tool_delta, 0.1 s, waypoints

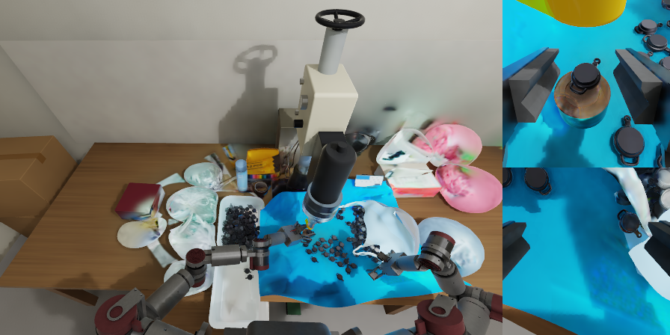R 534 1063 357, -2 95 30, 79 -17 59, 82. L 278 1081 531, 72 55 42, 50 0 -87, 41. Camera 1222, -1 75 66, 100 1 0

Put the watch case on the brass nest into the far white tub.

R500500500 L500500500500500500501
